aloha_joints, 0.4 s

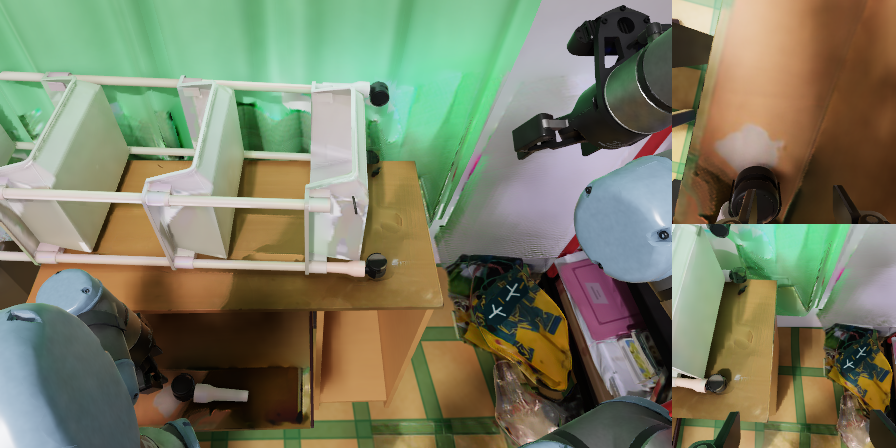R joints -71 -54 -112 -78 81 16, 376 -360 412, 46 0 -89, 1 -100 1, 88. L joints -66 -83 -158 -29 83 -82, 282 249 -22, 5 -12 -99, 96 28 1, 55. Camera -56 -12 847, 60 -9 -80, -9 -100 4
[-1.148, -1.441, -2.763, -0.511, 1.441, -1.430, 0.62, -1.237, -0.944, -1.951, -1.365, 1.417, 0.283, 1.00]

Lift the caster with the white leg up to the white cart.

[-1.624, -1.676, -2.609, -0.402, 1.715, -2.180, 0.61, -1.237, -0.944, -1.951, -1.365, 1.417, 0.283, 1.00]
